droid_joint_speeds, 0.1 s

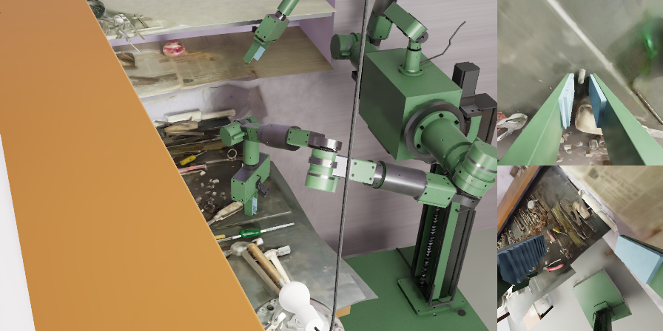R joints 96 100 -99 -128 -154 28 12, 342 -396 280, 56 -1 -83, -53 -77 -35, 86. L joints -22 93 29 -74 59 -70 -23, 465 34 13, 0 0 -100, 68 74 0, 17. Camera 860 1476 1220, -21 -79 -58, -97 26 0

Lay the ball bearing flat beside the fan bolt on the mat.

[0.00, 0.00, 0.00, 0.00, 0.00, 0.00, 0.00, 0.01, -0.03, -0.01, -0.03, 0.01, -0.02, -0.02, 0.01, 0.74]
